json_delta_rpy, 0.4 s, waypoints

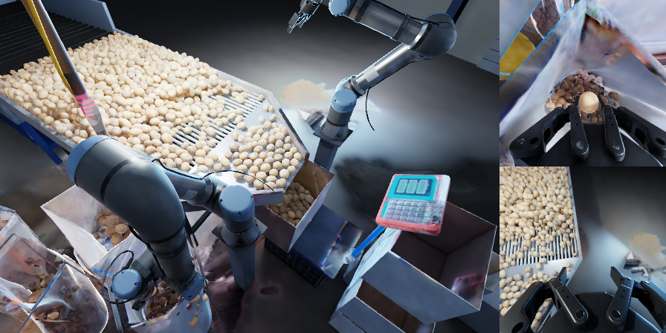R 376 -447 638, 50 1 -87, 1 -100 -1, 87. L 137 761 77, 21 -4 -98, 35 -93 11, 39. Camera -318 678 1110, 43 -48 -76, -75 -66 -1

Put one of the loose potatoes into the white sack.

{"left": {"position": {"x": -5.1, "y": -12.4, "z": -42.0}, "rotation": {"roll": 1.9, "pitch": -1.9, "yaw": -4.4}, "grip": 0.00}}
